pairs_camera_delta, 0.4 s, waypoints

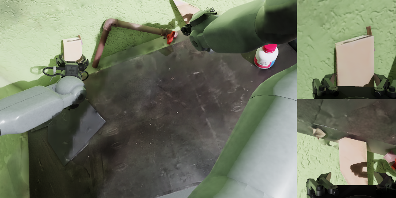R 188 -311 912, 9 -44 89, -82 48 32, 88. L -326 -188 1001, -25 -59 77, 95 0 31, 80. Camera 854, -22 -39 -89

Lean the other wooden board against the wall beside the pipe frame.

R: position x=+0 y=+0 z=+0 rotation rx=-0.7 ry=+0.3 rz=+0.0 grip=+1 | L: position x=+0 y=+5 z=+7 rotation rx=-0.9 ry=+0.4 rz=-0.3 grip=-41
